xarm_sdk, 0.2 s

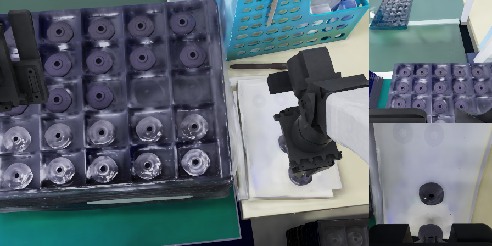R 216 -195 78, 0 -1 -100, 7 -100 1, 13. L 337 211 334, 77 1 -64, -1 -100 -3, 73. Camera 97 19 848, 29 -3 -96, -11 -99 0
right.set_servo_cartesian([215.8, -195.2, 77.9, 179.2, 0.1, 3.8])
right.set_gripper_position(147)
left.set_servo_cartesian([337.4, 211.0, 333.7, -177.7, -50.0, -2.3])
left.set_gripper_position(833)

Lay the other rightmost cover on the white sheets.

right.set_servo_cartesian([225.6, -193.2, 71.9, 180.2, -2.3, 4.3])
right.set_gripper_position(0)
left.set_servo_cartesian([337.4, 211.0, 333.5, -177.7, -50.0, -2.3])
